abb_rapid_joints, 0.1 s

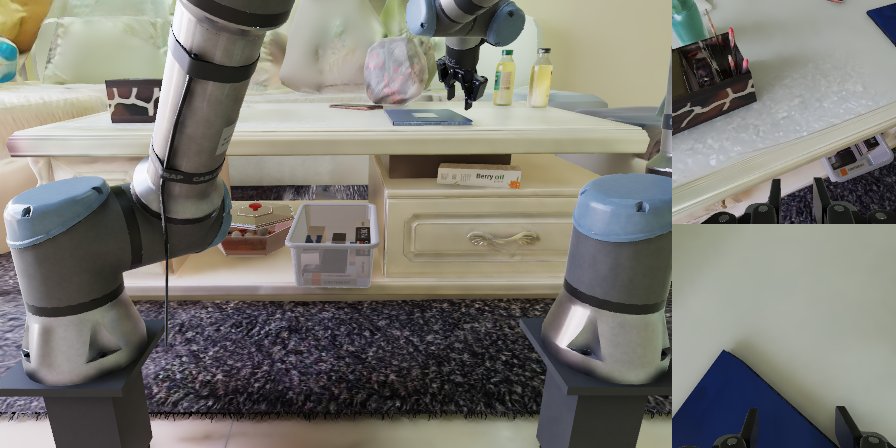R joints -64 -96 -104 -42 68 76, 657 -295 178, 55 -15 -82, -72 -59 -37, 56. L joints -49 -52 -101 -100 57 57, 368 299 397, 55 -24 -80, -38 -92 2, 26. Camera -554 2 277, 94 1 -33, 1 -100 -1
T_ROB_R: MoveAbsJ [-64.2,-95.9,-104.4,-41.9,68.1,76.0], vmax, fine, tool0;
T_ROB_R: g_MoveTo 55.6;
T_ROB_L: MoveAbsJ [-49.0,-51.5,-100.8,-100.0,57.4,57.4], vmax, fine, tool0;
T_ROB_L: g_MoveTo 25.6;

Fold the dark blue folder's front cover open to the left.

T_ROB_R: MoveAbsJ [-64.6,-96.5,-104.2,-41.5,68.1,74.7], vmax, fine, tool0;
T_ROB_R: g_MoveTo 55.2;
T_ROB_L: g_MoveTo 25.7;
